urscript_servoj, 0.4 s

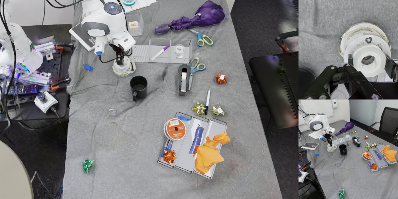R joints -8 17 3 -143 -5 161 3, 468 -27 76, 1 0 -100, 7 100 0, 53. Camera 561 -820 1161, 3 46 -89, 100 -6 0
servoj([-0.1323, 0.3018, 0.0571, -2.4973, -0.0893, 2.8178, 0.0503])
rq_move(100)

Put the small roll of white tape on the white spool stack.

servoj([-0.1305, 0.3018, 0.0558, -2.4973, -0.0893, 2.8178, 0.0503])
rq_move(51)
